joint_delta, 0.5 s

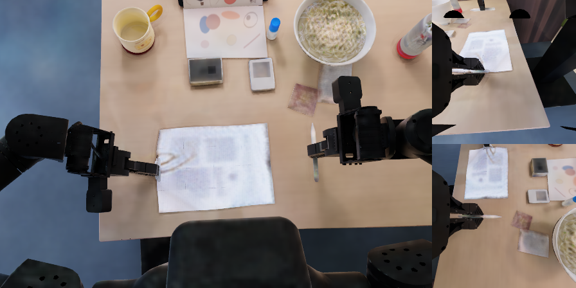R joints -31 -83 47 -133 -151 37 -65, 268 -239 82, 1 16 -99, -1 -99 -16, 6. L joints -52 74 -73 -117 -39 -49 -39, 251 167 26, -6 -51 -86, 9 86 -51, 9. Camera 147 11 1017, 16 -1 -99, -5 -100 0

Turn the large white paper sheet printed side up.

R572640523520608448455494 L497496502505498494502491
